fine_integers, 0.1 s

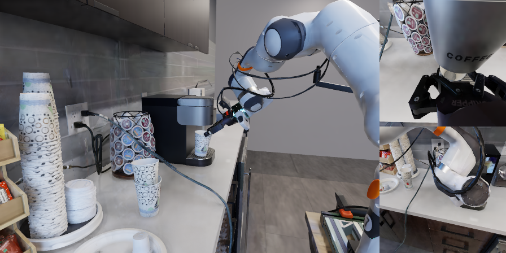R 541 -570 156, 82 4 -57, 5 -100 0, 84. Camera 275 543 438, 29 -93 -21, -95 -30 0
54068,-57001,15626,-27668,-691,-14474,8380

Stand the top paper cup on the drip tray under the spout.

54046,-57001,15619,-27684,-735,-14446,8840
